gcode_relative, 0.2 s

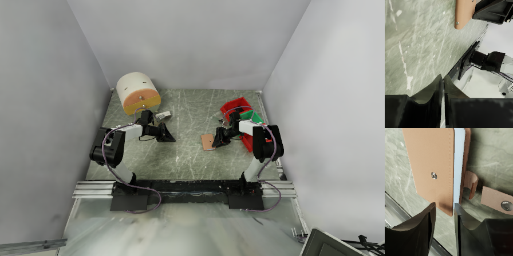R 257 -163 31, 4 65 -76, 12 -76 -64, 23. L 264 91 86, 12 -86 -50, 9 -50 86, 0. Camera -188 9 956, 52 -3 -85, -1 -100 3

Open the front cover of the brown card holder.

T1 G91 G1 X-0.5 Y-0.1 Z-0.4 A0.0 B0.0 C0.0 S21.7
T2 G91 G1 X0.2 Y0.2 Z-0.3
